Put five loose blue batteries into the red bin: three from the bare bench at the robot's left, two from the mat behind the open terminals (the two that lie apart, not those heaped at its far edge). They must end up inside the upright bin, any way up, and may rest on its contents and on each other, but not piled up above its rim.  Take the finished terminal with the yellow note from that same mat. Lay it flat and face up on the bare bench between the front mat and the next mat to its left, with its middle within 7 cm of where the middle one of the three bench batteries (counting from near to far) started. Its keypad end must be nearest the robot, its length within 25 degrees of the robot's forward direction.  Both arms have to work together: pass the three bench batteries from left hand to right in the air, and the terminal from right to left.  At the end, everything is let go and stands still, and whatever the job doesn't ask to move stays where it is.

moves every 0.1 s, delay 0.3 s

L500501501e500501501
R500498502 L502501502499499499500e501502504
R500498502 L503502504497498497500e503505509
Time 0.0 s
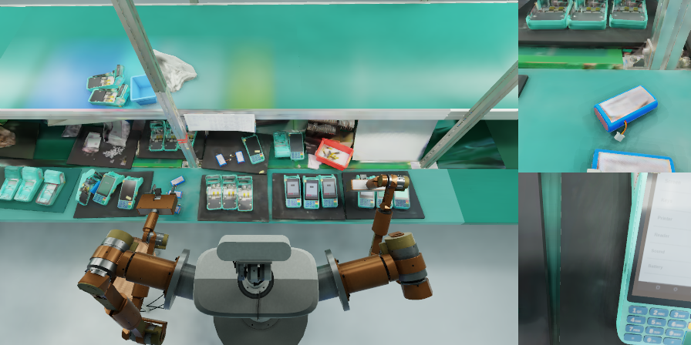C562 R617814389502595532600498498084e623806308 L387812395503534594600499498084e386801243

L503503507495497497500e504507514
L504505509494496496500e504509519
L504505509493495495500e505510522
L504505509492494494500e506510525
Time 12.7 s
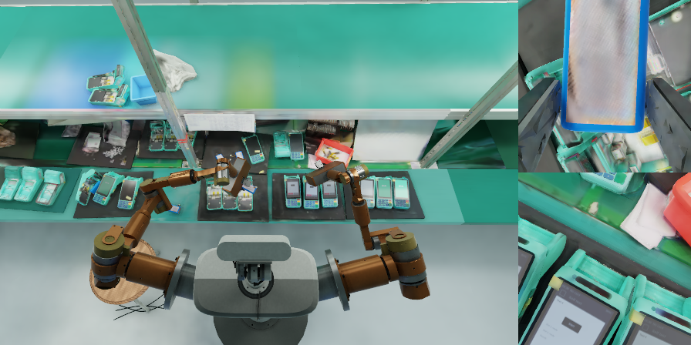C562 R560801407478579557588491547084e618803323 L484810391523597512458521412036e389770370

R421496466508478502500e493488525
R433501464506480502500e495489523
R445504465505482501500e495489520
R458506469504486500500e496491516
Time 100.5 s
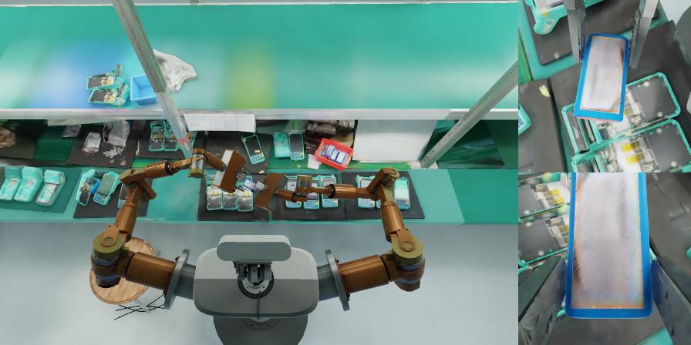C562 R496797388440563549549481585035e621771366 L486784384552586503465524409076e373758375

R653523584485562505490e525521470
R661530553486561505490e525518470
R649533523487554504490e522515473
R619528503489542502490e518510479
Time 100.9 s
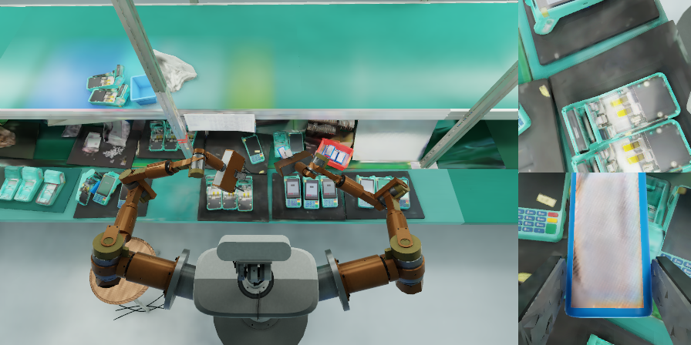C562 R539800428482570569596497529035e628779357 L486784384552586503465524409076e373758375

R572517494493526501490e511505487
R528507496497510500490e504503494
R504502499
hold
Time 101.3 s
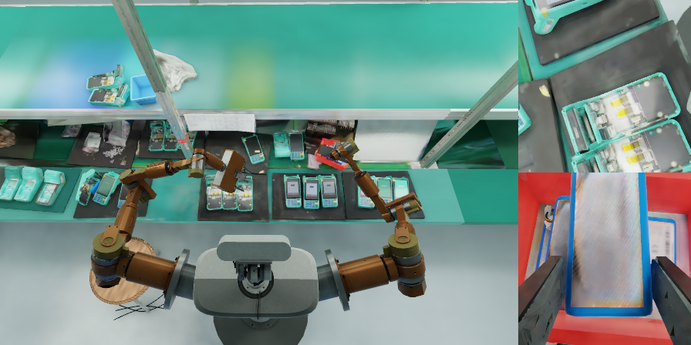C562 R598812436525582552590500457035e637784346 L486784384552586503465524409076e373758375

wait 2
L499500501500499500500e502501500
L496500506499494501500e503508496
L491501512499487501500e505517492
L484502517499481501500e505525486
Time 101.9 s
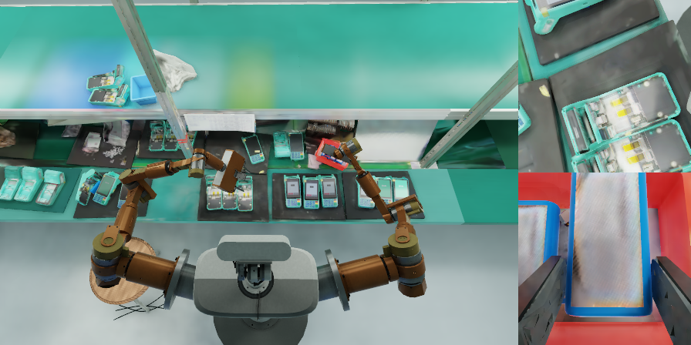C562 R601813435527583549588500452035e637785345 L486784384551586503466523409076e373759375

L477503521498474501500e506531481
L469505524497468500500e508536476
L460507525496463499500e508539471
L450511522494459499500e509539467
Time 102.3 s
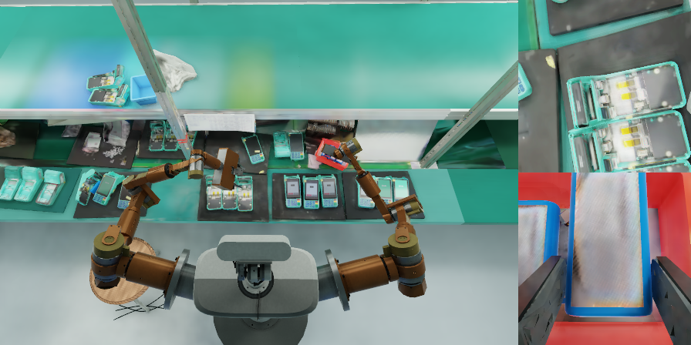C562 R601813435527583549588500452035e637785345 L480785390547587513488521403076e375766370

L441514517492456498500e509538464
L434519510491454497500e510538461
L432522501490454498500e510534461
L433524492489456498500e510529463
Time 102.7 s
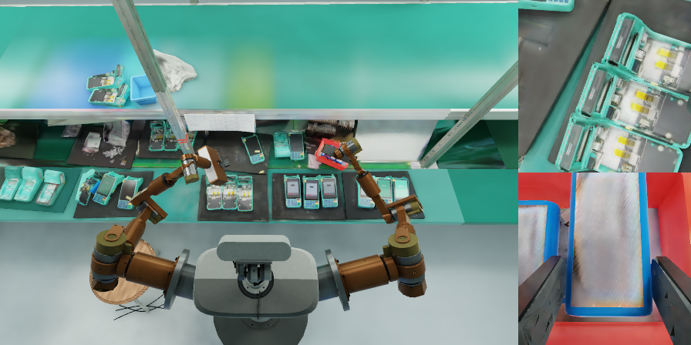C562 R601813435527583549588500452035e637785345 L461788401535588531544514411076e379781358

L438524485490460499500e508525465
L449522481492466500500e507519470
L461517482494474500500e505514476
L477510488496485500500e503508486
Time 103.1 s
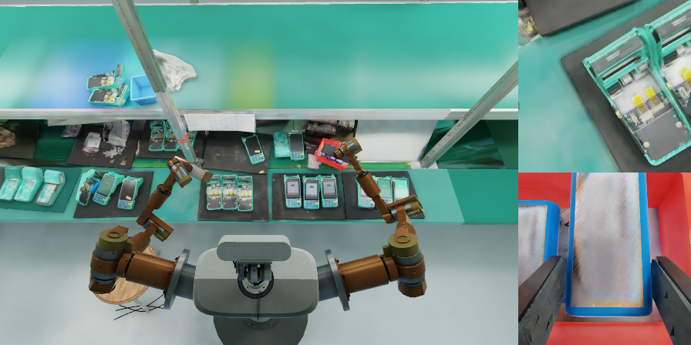C562 R601813435527583549588500452035e637785345 L433797402514593535591502458076e382795343

L492504495498495500500e501503495
hold
hold
hold
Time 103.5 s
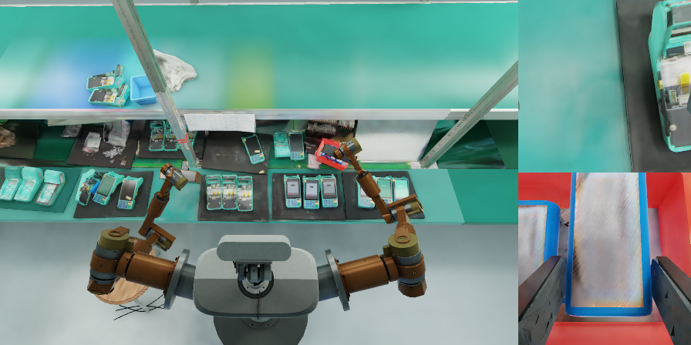C562 R601813435527583549588500452035e637785345 L419802396503595531599501488076e384800335

hold
R500503500
R500506500
R500506500
R500506500
R500505500
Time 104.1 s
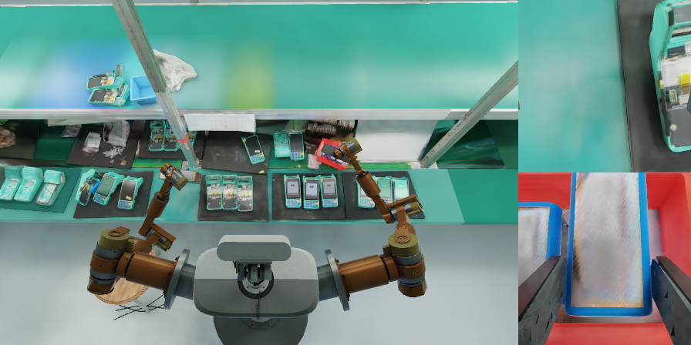C562 R601813436527582550588500452035e637785345 L419802396503595530599501489076e384800335

R500505500
R500504500
R500503499
R500503500
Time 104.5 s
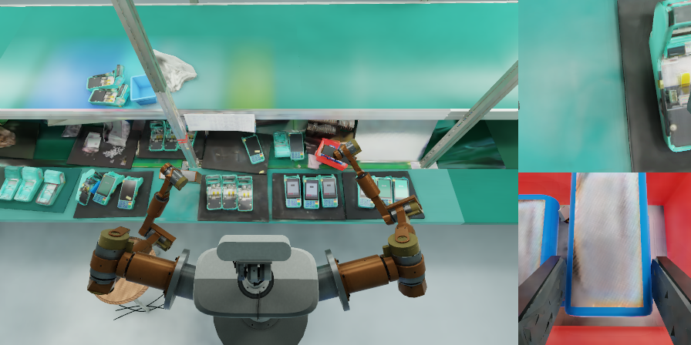C562 R601815436527582550588500453035e637786344 L419802396503595530599501489076e384800335

R500503500
R500503500
R500503500
R500503500
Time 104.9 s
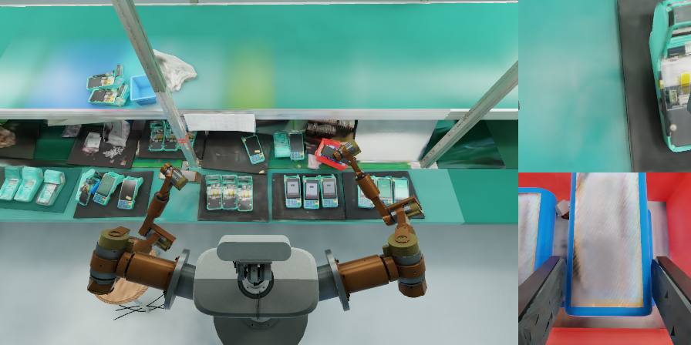C562 R601817436527582550588500453035e637786344 L419802396503595530599501489076e384800335

R500503500501500500490
R499502499
R500502499
R500502500
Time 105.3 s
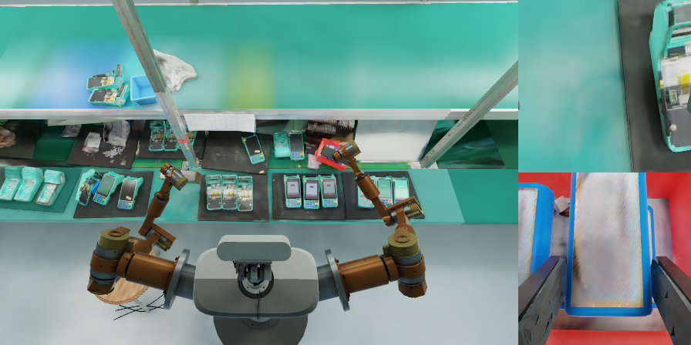C562 R601818436527582550588500453035e637787343 L419802396503595530599501489076e384800335

R500503500
R500503500
R500502500
R500502500
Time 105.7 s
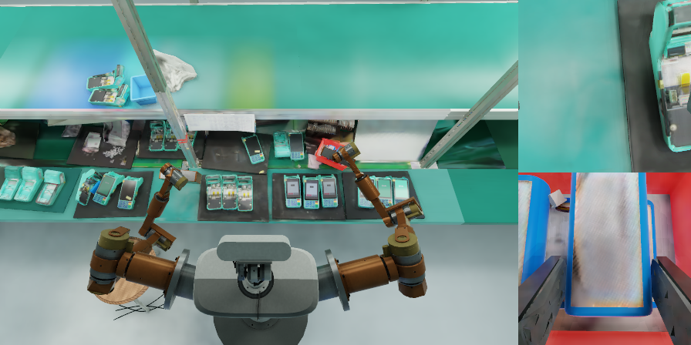C562 R601819436527582551588500453035e638787343 L419802396503595530599501489076e384800335

hold
hold
hold
hold
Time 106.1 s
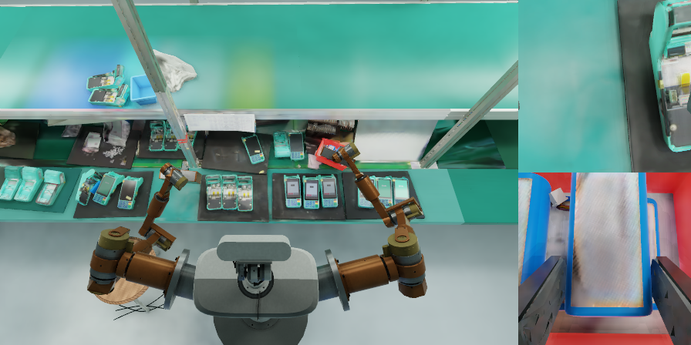C562 R601820436527582551588500453035e637787342 L419802396503595530599501489076e384800335

hold
R500501500500500500514
R500500500500500500511
hold
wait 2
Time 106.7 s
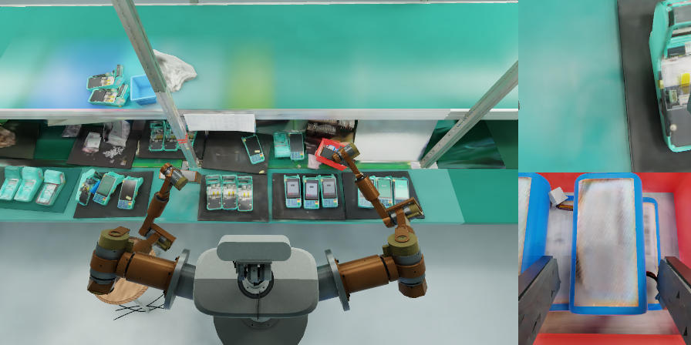C562 R601820436527582551588500453045e637787342 L419802396503595530599501489076e384800335

hold
R500494500
R500488500
R500489500
R500489500
R500487500
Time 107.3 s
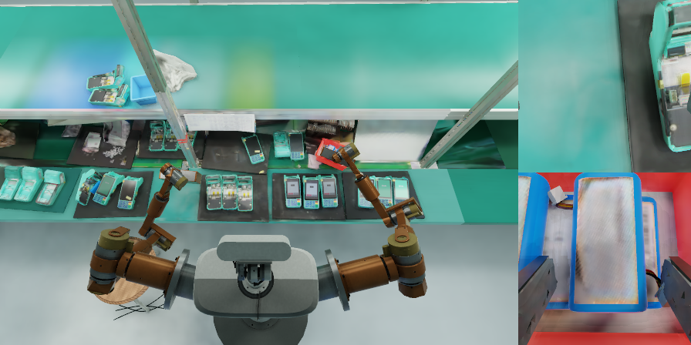C562 R601819436527582551588500453046e637787342 L419802396503595530599501489076e384800335

R500485501
R500486500
R500486500
R500491501
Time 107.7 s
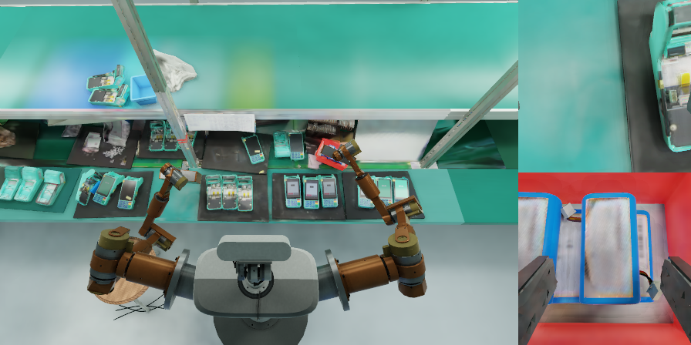C562 R600814436527582551588500452046e637786344 L419802396503595530599501489076e384800335

R500491501
R500488500
R500489500
R500495500
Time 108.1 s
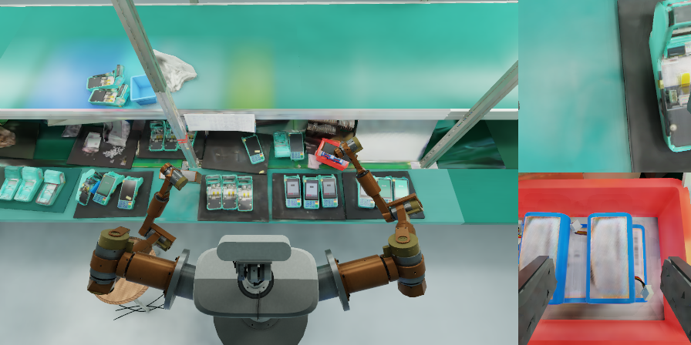C562 R600809436527582551588501452046e637784347 L419802396503595530599501489076e384800335

hold
hold
hold
R493500505500498500500e494501502
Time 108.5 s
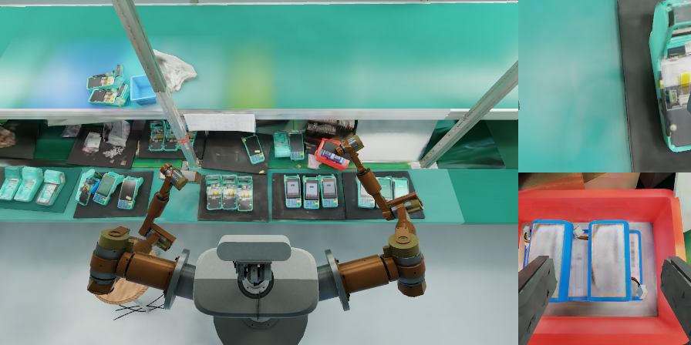C562 R600806436527582551588501452046e637783348 L419802396503595530599501489076e384800335

R473502517501494502500e477504506
R447504531502489503500e456507509
R421506540503484504500e436508511
R402508540503481504500e423506509
R386510534503478502500e413501505
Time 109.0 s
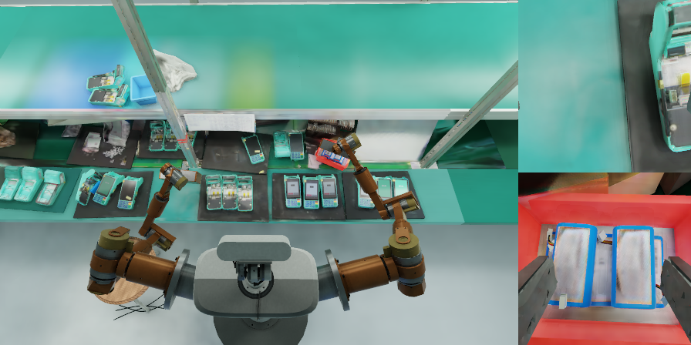C562 R593806441523582553591502458046e630784350 L419802396503595530599501489076e384800335

R373511523504475500500e409496499
R369511508504474499500e412492492
R374510494504475498500e420488487
R389508484504478497500e433487484
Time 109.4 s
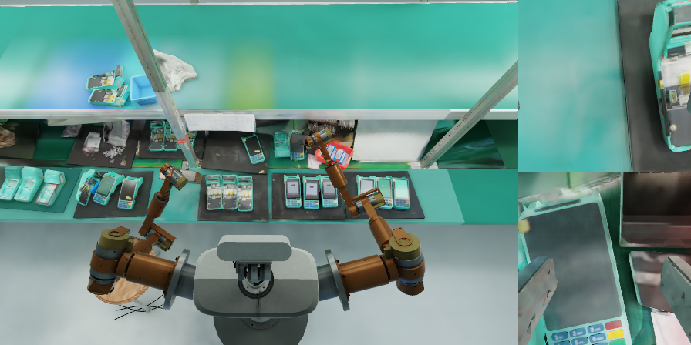C562 R551810458503579561599506488046e598785353 L419802396503595530599501489076e384800335

R414506481503482497500e450489485
R447503484502489499500e471493490
R481501494501496500500e490497496
R497500499
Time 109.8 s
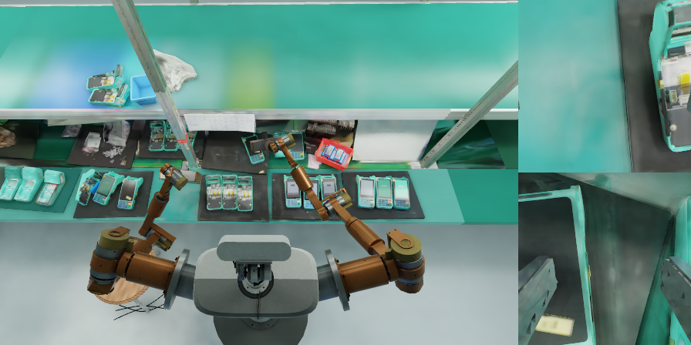C562 R501815456483576563597502524046e568781349 L419802396503595530599501489076e384800335

hold
hold
hold
R500503501500500500538
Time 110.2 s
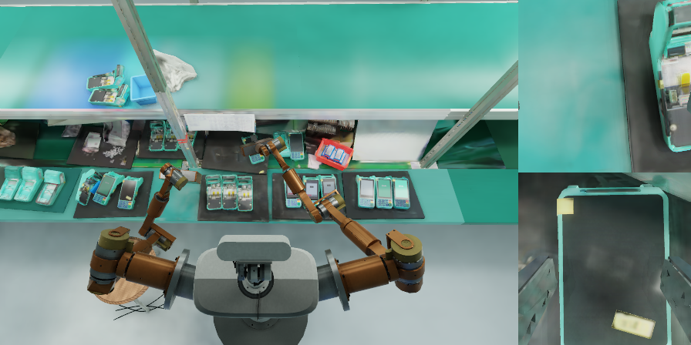C562 R492815454479575562595501530046e561780347 L419802396503595530599501489076e384800335

R500505502500500500538
R500505502500500500518
R500504501e508498508
R501503501e510498509
R502503502
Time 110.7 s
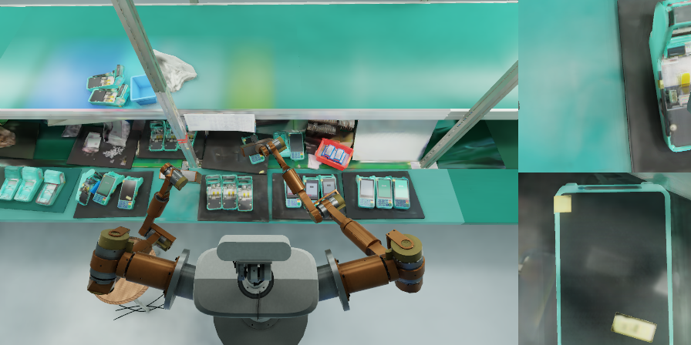C562 R492817454479575562595501531084e562780347 L419802396503595530599501489076e384800335

R501502502
R500502501
R500503501500499500500
R500503501e507498507
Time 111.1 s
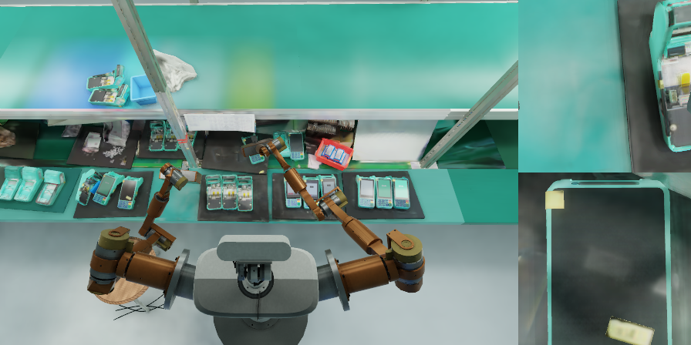C562 R492818455480575562595500531084e564780349 L419802396503595530599501489076e384800335

R501502500e507498507
R502501501
R500502501
R500503501
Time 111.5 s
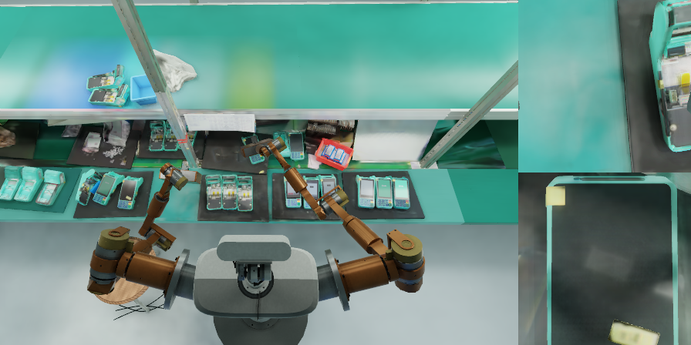C562 R492819455479575562595500532084e565780350 L419802396503595530599501489076e384800335

R500503501
hold
R500502501e505497506
R500502501e506497506
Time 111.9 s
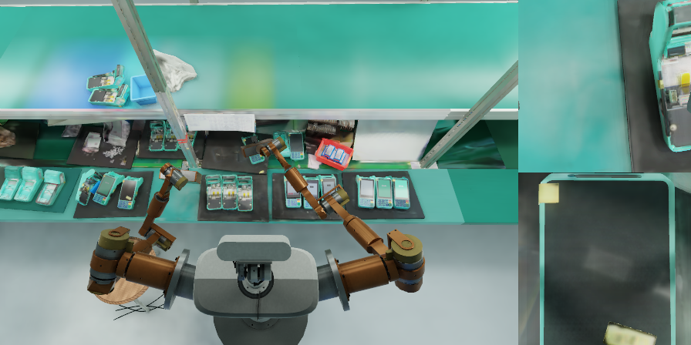C562 R492820456479575562595500532084e566779351 L419802396503595530599501489076e384800335

R501502501
hold
hold
hold
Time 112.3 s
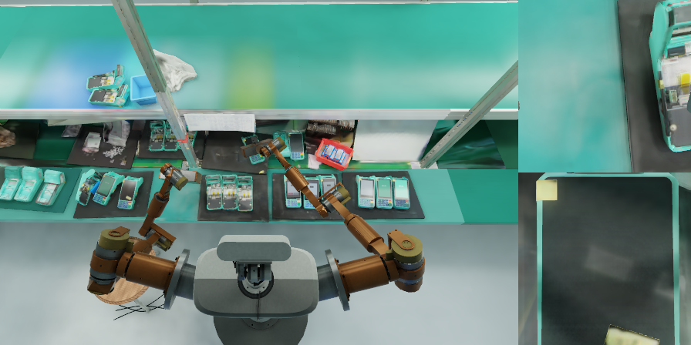C562 R492821456479575562595500532084e568779352 L419802396503595530599501489076e384800335

hold
R500502500
R500505500
R500506500
R500505500
R500504500
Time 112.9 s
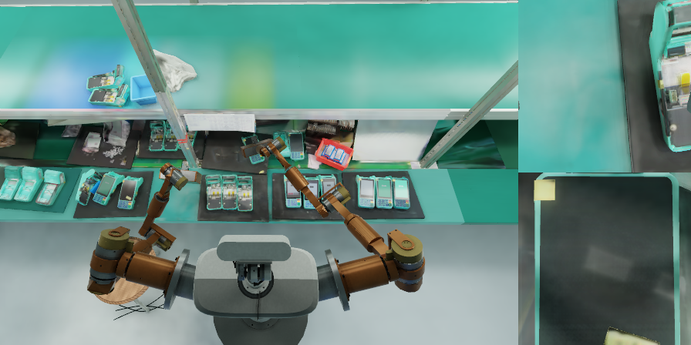C562 R492821456479575563595500532084e568779352 L419802396503595530599501489076e384800335

R500504499
R500503499
R500503500e503498505
R500503500e503497505
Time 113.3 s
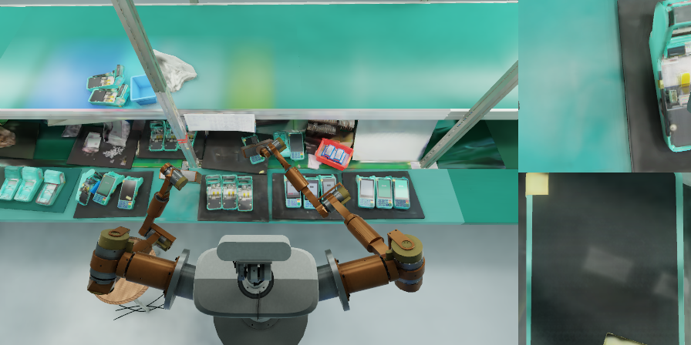C562 R492823456479575563595500532084e568779352 L419802396503595530599501489076e384800335

R500503500
R500502500
R500502500
R500503500
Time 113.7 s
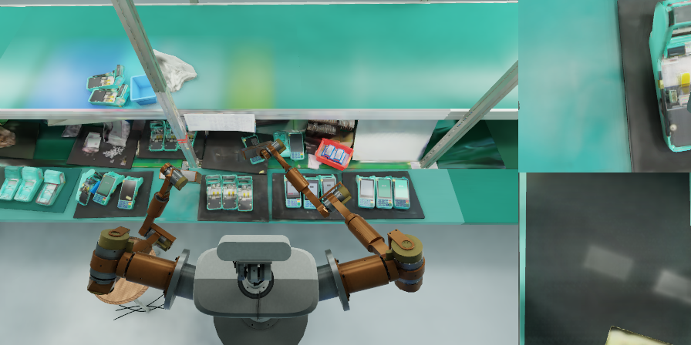C562 R492825456479575562595500532084e569779352 L419802396503595530599501489076e384800335

R500503500
R500502500
R500502500
R500502500
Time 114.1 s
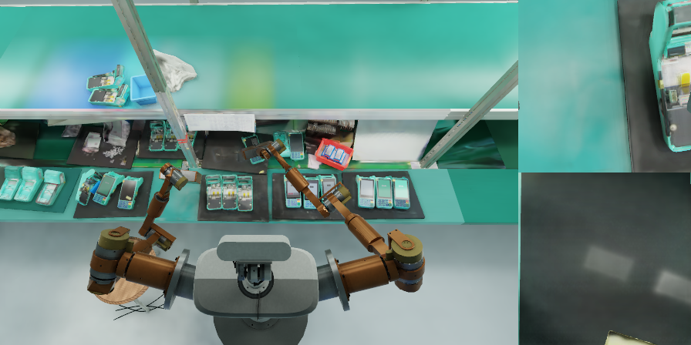C562 R492826456479575562595500532084e569779352 L419802396503595530599501489076e384800335

R500502500499500499500
R500503500
hold
hold
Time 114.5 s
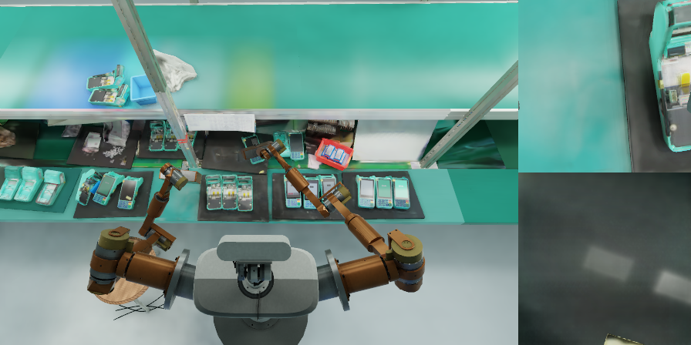C562 R493827456479575562595500532084e569779352 L419802396503595530599501489076e384800335

hold
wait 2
R500500500500500500475
R500501500500500500475
R500500500500500500486
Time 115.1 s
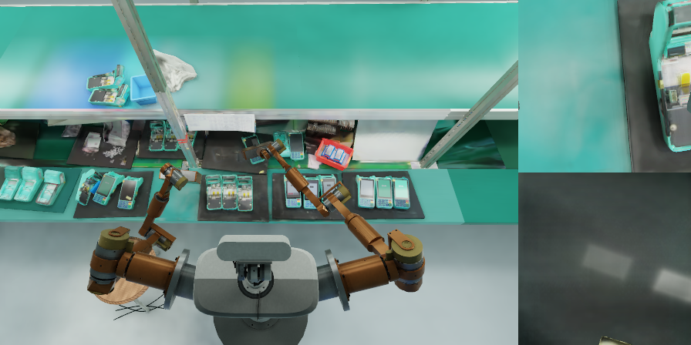C562 R493827456480576562595500531084e569779353 L419802396503595530599501489076e384800335

R500500500500500501486
R501500500500500500486
R500494500
R499488500
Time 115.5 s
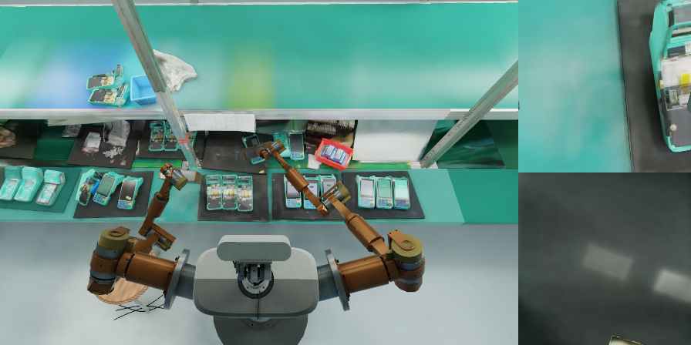C562 R493827456479576562595500532074e568779353 L419802396503595530599501489076e384800335

R500492500
R500491500
R500487500
R500491501
R500497501
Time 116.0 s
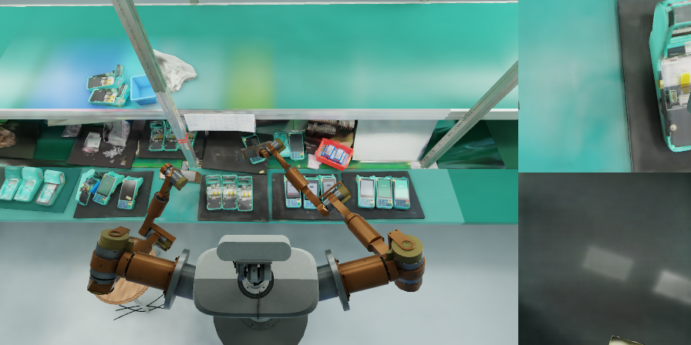C562 R493825455480577561595500531074e568778353 L419802396503595530599501489076e384800335

hold
hold
hold
R500497499e502502499
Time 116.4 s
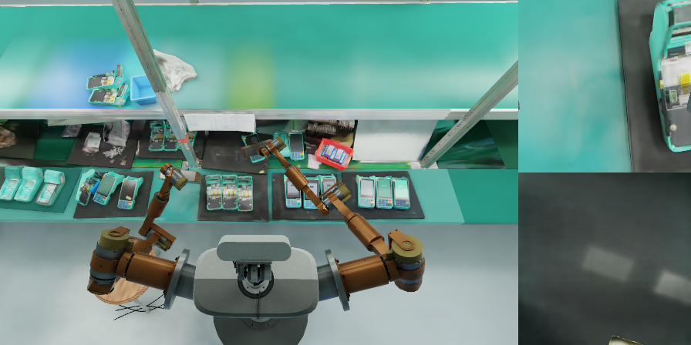C562 R493822455480577561595500531074e569778354 L419802396503595530599501489076e384800335

R500490496502499500490e505503500
R501482492504499499490e511505501
R501475487506499498490e514506501
R501472480507498498490e517507501
R500471470507496497490e520508501
R501476461507495496490e522508501
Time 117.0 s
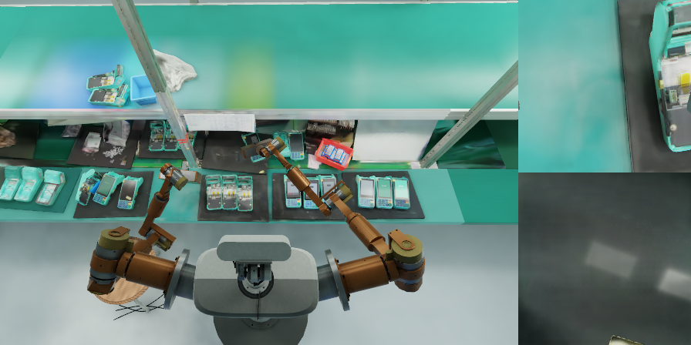C562 R493816453480574564595497533074e572779354 L419802396503595530599501489076e384800335

R501478453507495497490e524508501
R503485448506495497490e523507500
R505491443505494496490e523507500
R508497443504494496490e522506499
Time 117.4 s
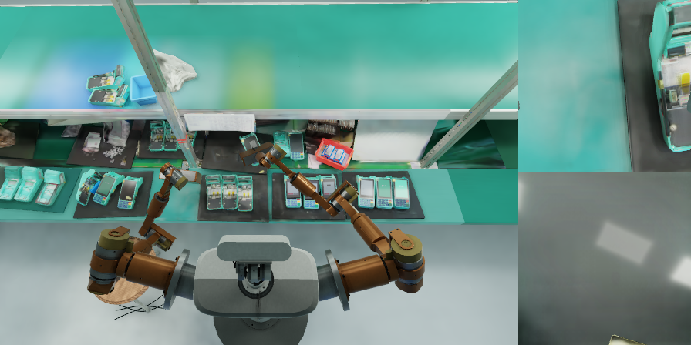C562 R492804439479568570592490537074e580783354 L419802396503595530599501489076e384800335

R510500447503494496490e520505499
R510503455502495497490e516504499
R509503466502496498490e512503499
R506503481e507502500
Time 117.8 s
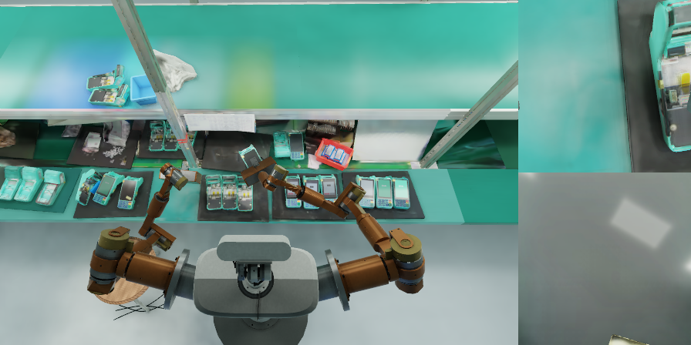C562 R494801415477564573588482544074e589785354 L419802396503595530599501489076e384800335

R502501493e502500500
hold
hold
hold
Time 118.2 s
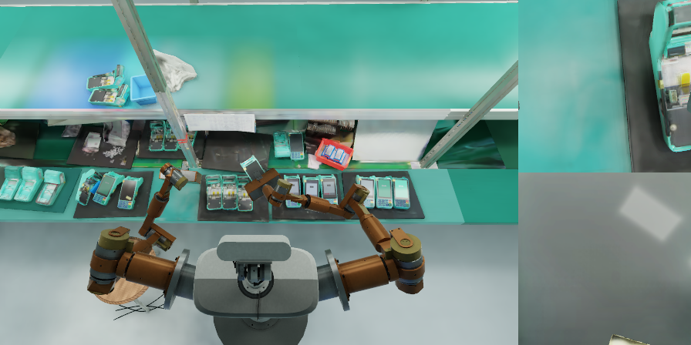C562 R497802403475563573585478548074e594786353 L419802396503595530599501489076e384800335

hold
L502499501e500499501
L510497505501499498500e502497506
L520495508501499497500e504494511
L530493511501499496500e506490518
L538490514501498495500e507487524
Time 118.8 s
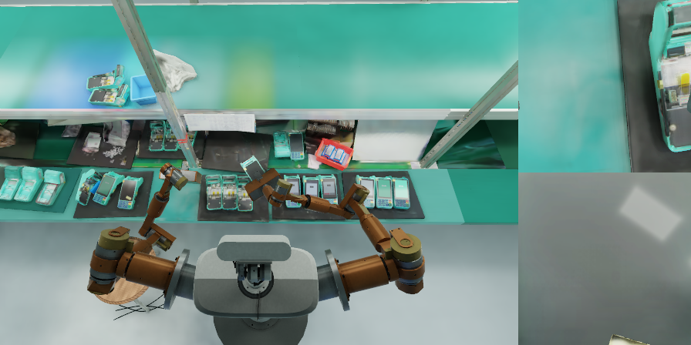C562 R497801403475563573585478548074e594786353 L419802396503595531599500490076e384799335

L544488514500497495500e509483528
L548487513500497495500e511480531
L551487512500496495500e512477532
L553486510499494494500e513474533
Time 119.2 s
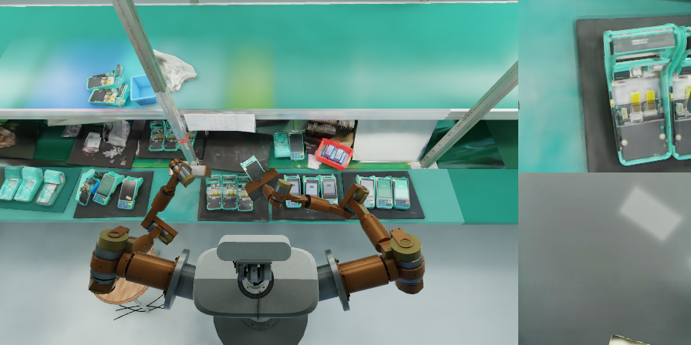C562 R497801403475563573585478548074e594786353 L433799401509594532600493493076e387795343

L552487508498494495500e513471533
L551488506497493496500e514468534
L546489504497491496500e514467531
L542490503497489496500e514465529
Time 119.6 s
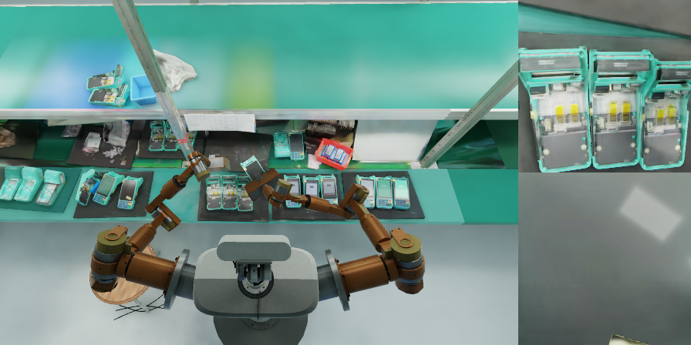C562 R497801403475563573585478548074e594786353 L456794405514594531599484501076e392785356

L537491502497488497500e514465526
L533492502497488498500e514464525
L527493503497488499500e513466521
L522494503497487499500e512467518
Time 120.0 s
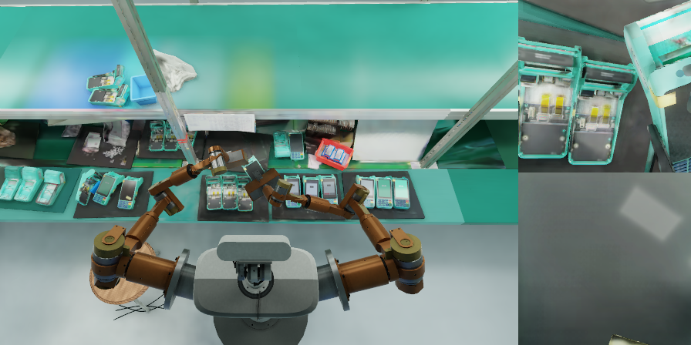C562 R497801403475563573585478548074e594786353 L475790406515595528596479518076e398771369

L518495503497488499500e510471515
L514495504498489499500e509474512
L511495503499491499500e507479509
L507497502499494500500e505485506
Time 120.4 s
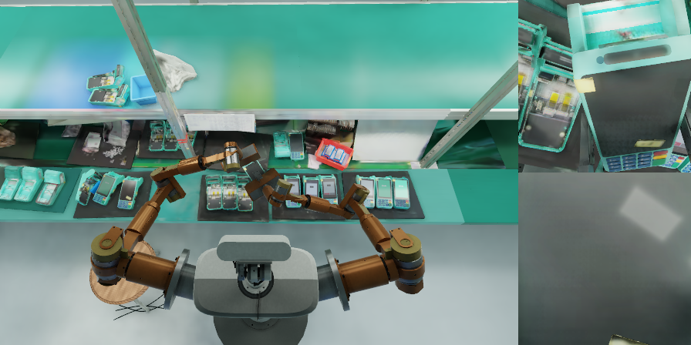C562 R497801403475563573585478548074e594786353 L487788406512596525590479538076e404757377

L504499502500496500500e503491503
Le501496501
hold
hold
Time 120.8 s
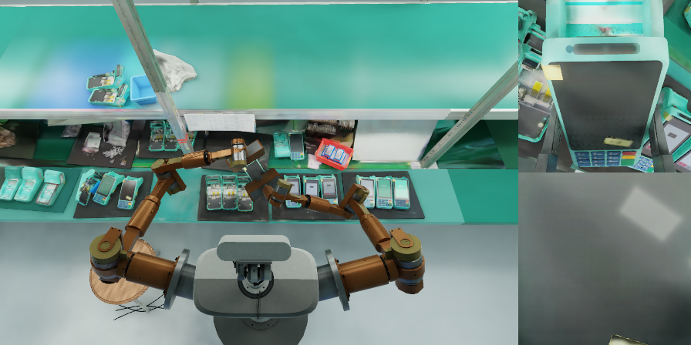C562 R497801403475563573585478548074e594786353 L491786407510596525585479549076e406750381

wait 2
L501504499499500500508
L501507499498500501508
L501508499
L501505499
